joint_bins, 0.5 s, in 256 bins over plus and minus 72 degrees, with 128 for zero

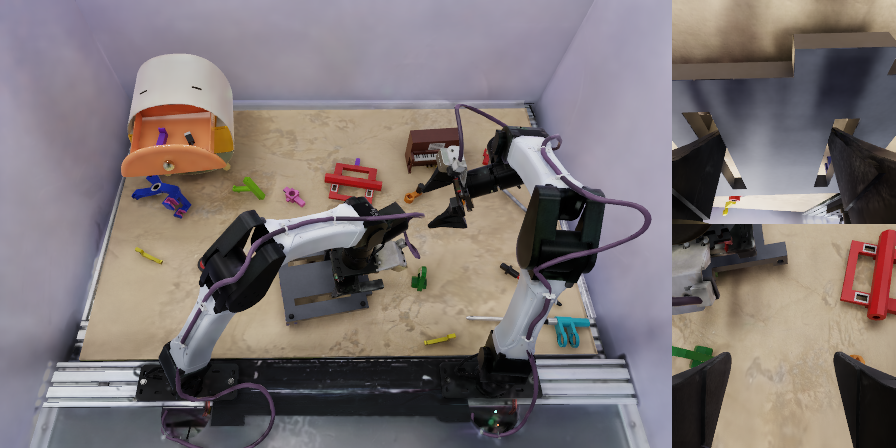R joints -5 112 87 -80 -63 -108, 344 -199 141, -5 90 -44, 100 5 1, 85. L joints -57 125 96 -64 -5 22, 226 8 33, 3 9 -100, -98 -20 -5, 83. Camera -162 13 966, 49 -1 -87, -1 -100 0

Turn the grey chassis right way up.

128 128 128 128 128 128 237 128 128 128 128 128 129 121
